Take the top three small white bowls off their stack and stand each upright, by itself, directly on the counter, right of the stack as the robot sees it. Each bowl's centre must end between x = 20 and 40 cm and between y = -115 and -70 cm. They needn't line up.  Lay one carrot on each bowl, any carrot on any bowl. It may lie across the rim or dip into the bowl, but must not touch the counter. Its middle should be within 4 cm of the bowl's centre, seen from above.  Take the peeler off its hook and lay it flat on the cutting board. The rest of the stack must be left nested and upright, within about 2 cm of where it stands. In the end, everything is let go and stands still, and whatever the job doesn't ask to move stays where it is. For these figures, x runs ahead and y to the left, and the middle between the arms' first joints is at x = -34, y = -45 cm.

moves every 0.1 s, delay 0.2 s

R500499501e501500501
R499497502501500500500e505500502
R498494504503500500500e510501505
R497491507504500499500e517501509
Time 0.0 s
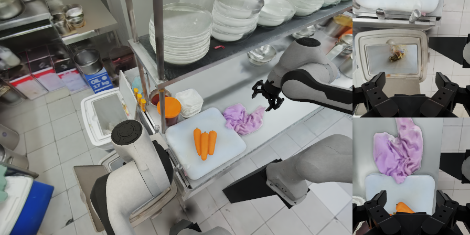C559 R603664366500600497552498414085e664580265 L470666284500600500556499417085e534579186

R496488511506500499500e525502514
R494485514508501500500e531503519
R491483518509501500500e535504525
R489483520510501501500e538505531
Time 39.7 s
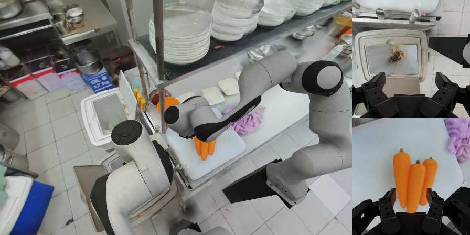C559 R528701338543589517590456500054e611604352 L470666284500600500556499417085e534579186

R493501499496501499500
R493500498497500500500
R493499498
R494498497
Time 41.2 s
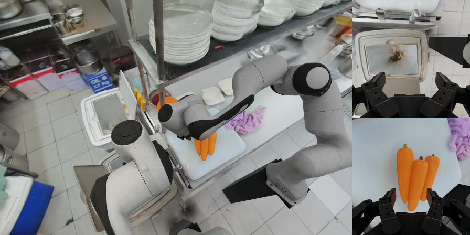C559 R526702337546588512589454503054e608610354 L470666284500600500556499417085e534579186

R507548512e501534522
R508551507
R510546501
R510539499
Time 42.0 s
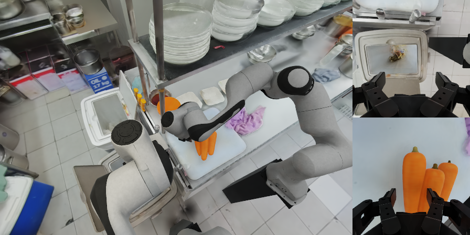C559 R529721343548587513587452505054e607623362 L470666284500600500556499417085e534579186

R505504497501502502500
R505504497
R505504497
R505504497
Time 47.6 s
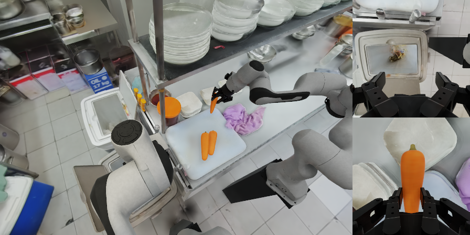C559 R561708406464593510588538471031e696643359 L470666284500600500556499417085e534579186

R501505540498503506490e491497507
R497514529498502505490e489495508
R496523519498501503490
R497527513
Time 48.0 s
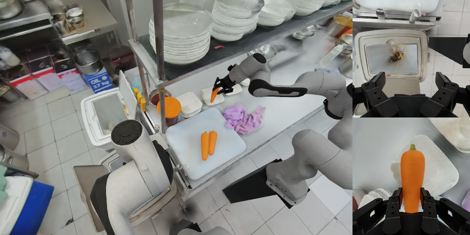C559 R565708423458590512583543466030e695646359 L470666284500600500556499417085e534579186

R497523508
R497518505e491490506
R497513504e492488504
R499511504
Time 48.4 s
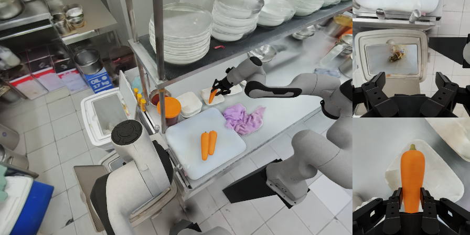C559 R564717427457590510582544464030e693648361 L470666284500600500556499417085e534579186

R501506504
R502500504
R502496504
R502496503
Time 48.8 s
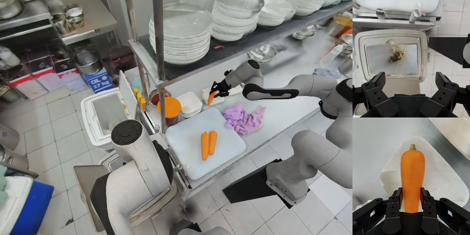C559 R563722427456589509582545464030e692648362 L470666284500600500556499417085e534579186

R502497503
R503497503
R503497503
R502497502
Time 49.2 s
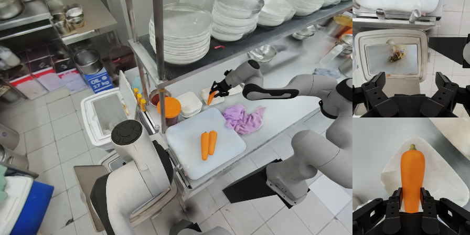C559 R563722427456589510582545464030e692648362 L470666284500600500556499417085e534579186

R501498500
hold
R499500497
R499501497
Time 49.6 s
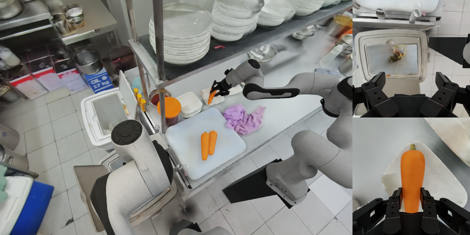C559 R564721429457590512583544466030e691645362 L470666284500600500556499417085e534579186

R499500497
R499500497
R499500498
R499500498
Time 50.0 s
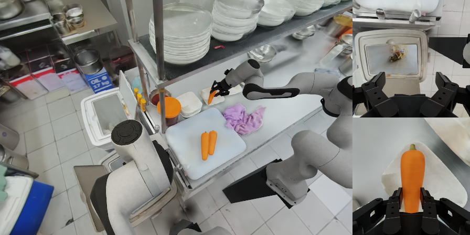C559 R564721428457590512583544465030e691645363 L470666284500600500556499417085e534579186

hold
hold
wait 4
R500500500500500500526
R500499500500500500526
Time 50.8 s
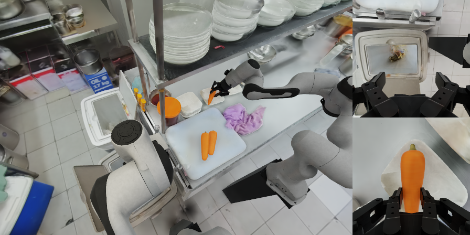C559 R564721428457590511583544465030e691645363 L470666284500600500556499417085e534579186

R504492499500500500526
R508484498500500500519
R511476492500499500510
R514471487500498498500
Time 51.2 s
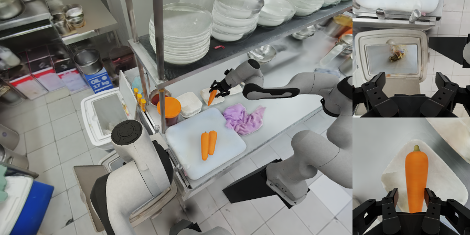C559 R563721428457589511582544464051e691644362 L470666284500600500556499417085e534579186

R510475475500497495500e509472487
R505480466500495491500e503467490
R496484448501493487500
R488486435501493484500
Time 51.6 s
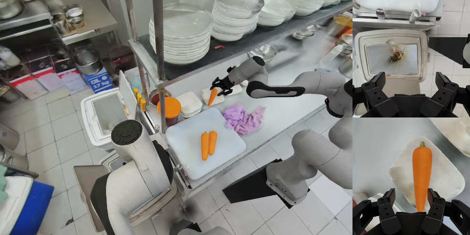C559 R564712424454588511581547464057e694642360 L470666284500600500556499417085e534579186

R483486424501493482500
R481486420501492480500
R481488419501492476500
R482489421502493474500
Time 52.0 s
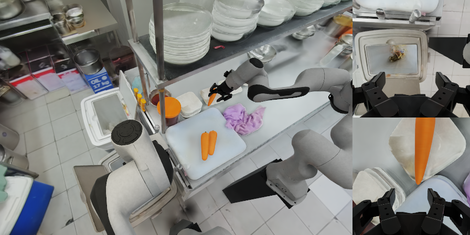C559 R558707405462592506588539471057e691633360 L470666284500600500556499417085e534579186

R482491423503493470500
R482493425504493468500
R481494426505493466500
R480494429505493464500
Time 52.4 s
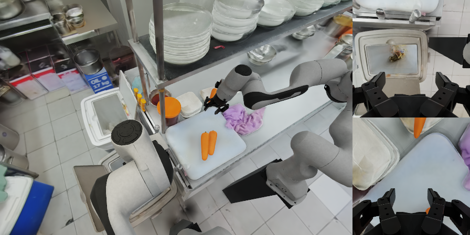C559 R550704377482598501596518479057e677622363 L470666284500600500556499417085e534579186

R478492433506493464500
R475490436506493465500
R476490446506494468500
R478491454505495472500
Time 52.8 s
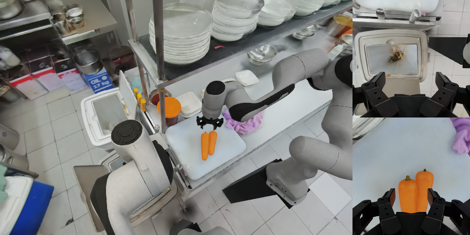C559 R544704349515599501598485488057e650611364 L470666284500600500556499417085e534579186

R483492471504497478500
R488492483503498483500
R494494498502500489500
R499495506501501493500e486506498
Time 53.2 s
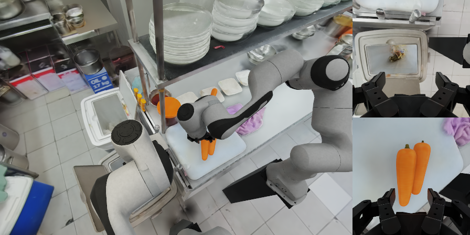C559 R537702331540591506592461494057e622607359 L470666284500600500556499417085e534579186

R502495510501501495500e495505501
R503496509500501496500
R502497506500501497500
R502498504
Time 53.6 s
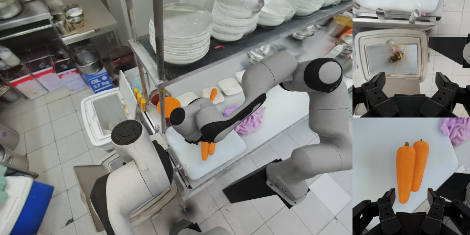C559 R536701330545589508589456493057e616607357 L470666284500600500556499417085e534579186

R501499503
hold
hold
R499501498
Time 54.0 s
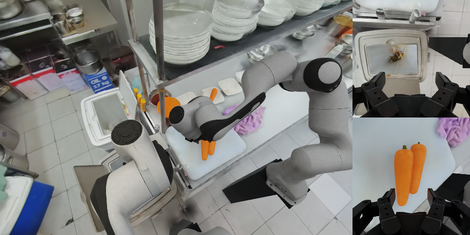C559 R537701332546588508588454492057e616608357 L470666284500600500556499417085e534579186

hold
hold
hold
hold
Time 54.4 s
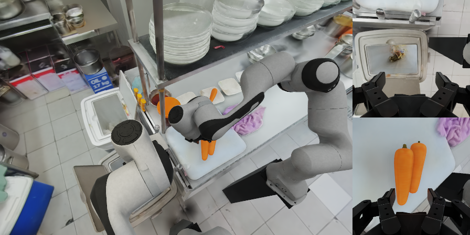C559 R537701331547588507588453493057e616609357 L470666284500600500556499417085e534579186

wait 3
R501506504
R502512506
R503526509500502500500
R503539512500502501500
R502546510e500527517
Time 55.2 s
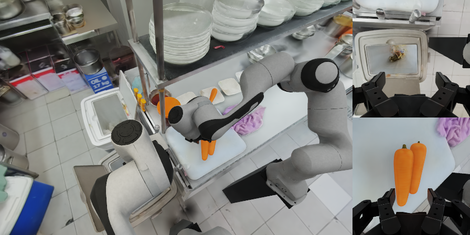C559 R537702332548587507588452492057e616609358 L470666284500600500556499417085e534579186

R503549506500501503500e501531520
R503544499499501503500
R503539495499501504500
R502531495500500504500
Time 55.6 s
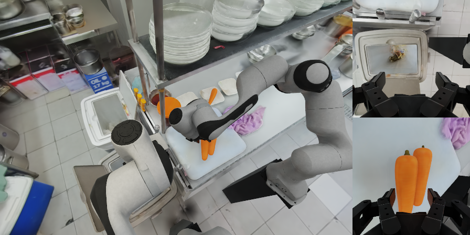C559 R539713336550586506586450490057e615614360 L470666284500600500556499417085e534579186

R501524496501500504500e505520512
R499516497501499504500e506515510
R498510497501500504500
R498506497501500504500
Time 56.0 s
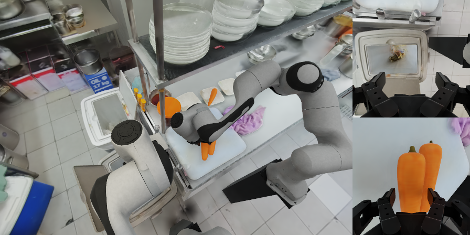C559 R541722336550586505586450490057e615620364 L470666284500600500556499417085e534579186

R498503498501500504500
R499502499501499504500
R499502499501499504500
R499502498500500504500
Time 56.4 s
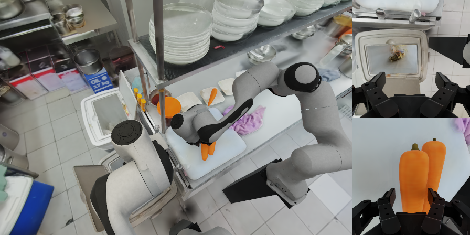C559 R541723336550586505586451490057e615622365 L470666284500600500556499417085e534579186

R499501497
R500501498
hold
hold
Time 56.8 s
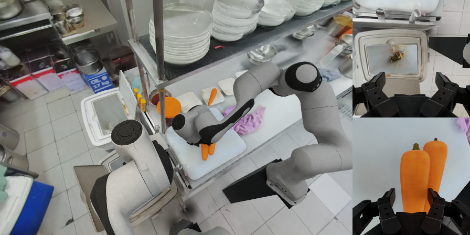C559 R541724335548588506588453490057e616622365 L470666284500600500556499417085e534579186

hold
hold
hold
R499500500501500499460
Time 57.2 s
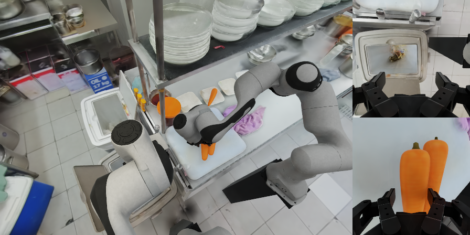C559 R541724335547588505588454490057e617622366 L470666284500600500556499417085e534579186

R499500501501500499460
R499500500501500499460
R497502501500500500460e498504501
R498502501500500500460e498504501
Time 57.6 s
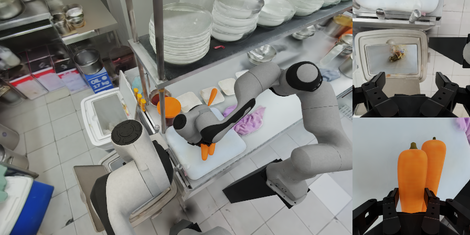C559 R541723335547588505588454489043e617622366 L470666284500600500556499417085e534579186

R498502501500500500460
R498494501500500500460
R498485501
R499471503
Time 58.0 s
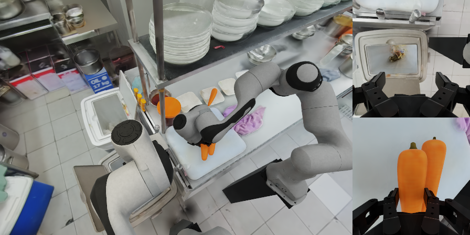C559 R541723335547588505588454490042e617622366 L470666284500600500556499417085e534579186

R500457504
R508453512500501502490e526486502
R515454519500501504490e538483504
R527465531500502508490
R537476539501502511490
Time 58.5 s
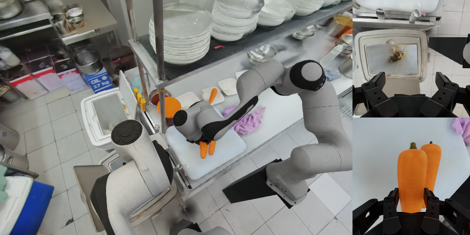C559 R539715336543590506590458489042e621621366 L470666284500600500556499417085e534579186

R547486554502502517490
R552492563502502522490
R556495568502502525490
R557495567501502527490
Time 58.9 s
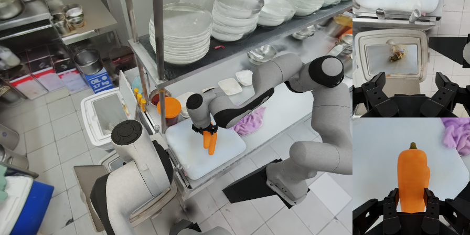C559 R545709350531595505594470483042e640619369 L470666284500600500556499417085e534579186

R555495564501502528490
R551495562501502529490
R548494561501502528490
R545493561501502528490
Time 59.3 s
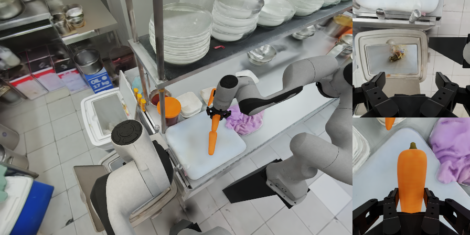C559 R561709375505600508597497477042e675622364 L470666284500600500556499417085e534579186

R541494562500501525490
R539496564500501523490
R535497567500501519490
R533497572500501516490e518525485
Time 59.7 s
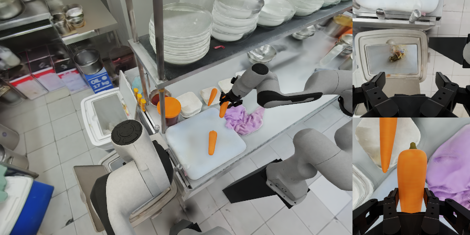C559 R576707397480597510593523471042e701634351 L470666284500600500556499417085e534579186

R531496576499501512490e506514496
R531496578499500510490
R530494576498500508490
R528494574498500507490e488499515
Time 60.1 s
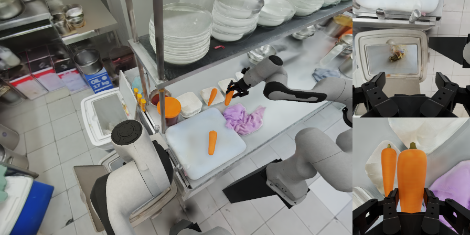C559 R588708419465593512587537468042e709643345 L470666284500600500556499417085e534579186

R521496562498500506490e486496517
R515498553498499505490
R508506540499499504490
R504513531499498503490
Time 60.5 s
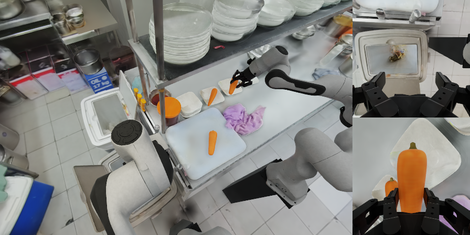C559 R598708440460591513583542464042e708646347 L470666284500600500556499417085e534579186

R500520521499498503490e488496513
R498524515499497503490e489496512
R498521510500497502490
R500515507
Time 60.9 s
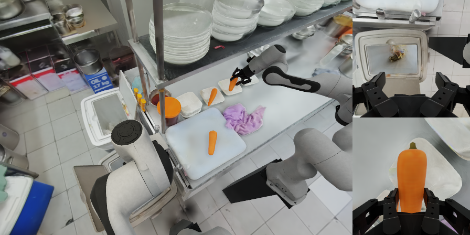C559 R600713448458590512582543463042e705647351 L470666284500600500556499417085e534579186

R501509506
R502506505
R502501505e495487503
R502498505e496486503
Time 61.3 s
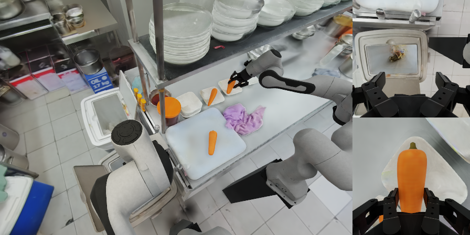C559 R599721449457590511582544463042e703648353 L470666284500600500556499417085e534579186

R502495505
R503493505
R504491505
R504491505
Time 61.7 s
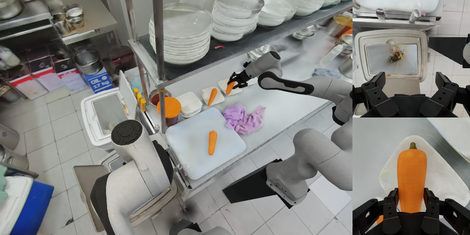C559 R599723449456589512582545464042e703649353 L470666284500600500556499417085e534579186

R505492504
R504495502
R502498500
hold
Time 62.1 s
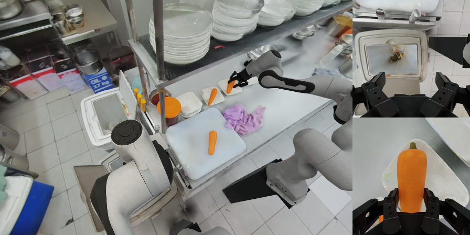C559 R599721450456589512582545465042e702647353 L470666284500600500556499417085e534579186

R499502498
R499502498
R499501499
hold
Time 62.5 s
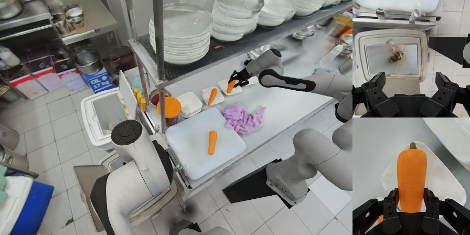C559 R600721451458590512583544465042e702644354 L470666284500600500556499417085e534579186

hold
hold
R499499499499500501514
R499499499499500501514
R503492498500500501514
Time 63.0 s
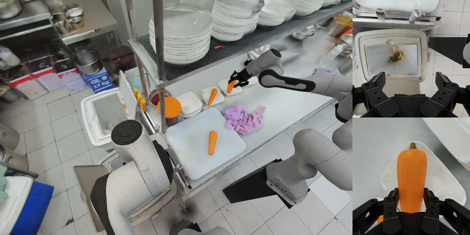C559 R600721451458590512583544465042e702644354 L470666284500600500556499417085e534579186

R507485498500500501509
R510478492
R512474486499499499500e510482485
R507478473498498496500e510477484
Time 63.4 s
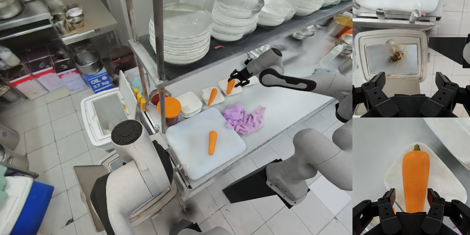C559 R600718451456589512582545465056e702644353 L470666284500600500556499417085e534579186

R501483464498498493500
R490487447498497490500
R482489434497497487500
R477490422497497485500
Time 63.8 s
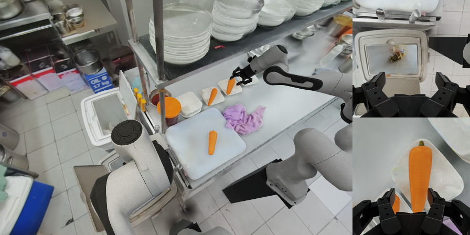C559 R600711447455588512582547467057e705640350 L470666284500600500556499417085e534579186

R476490417498497483500
R478491415500498482500
R480492416501499482500
R482495417503499482500
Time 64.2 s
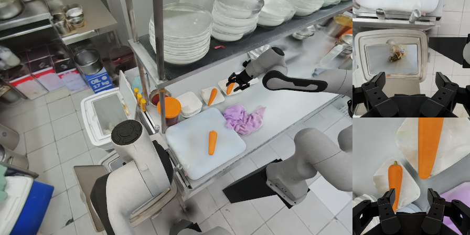C559 R588706426460591507587540471057e704631347 L470666284500600500556499417085e534579186

R484497418504500483500
R485500419504500485500
R486501420505500486500
R486503421506500487500
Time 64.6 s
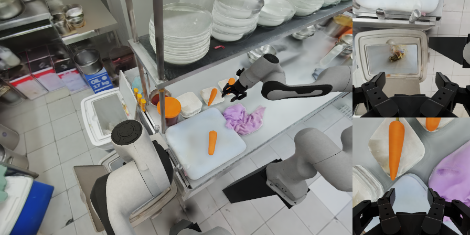C559 R577702401470595505592530474057e701620345 L470666284500600500556499417085e534579186

R485503422506500488500
R483504423507500489500e476473502
R481504424507500489500
R479503426508500490500
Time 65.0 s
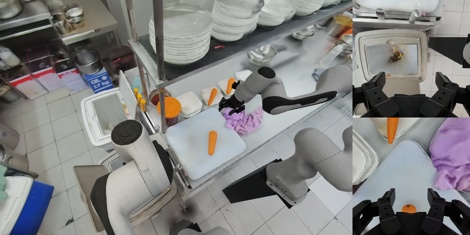C559 R569701375477597505595524478057e696612344 L470666284500600500556499417085e534579186

R478502428508500491500
R481502438508501491500
R485503446507501492500
R490503462506502493500
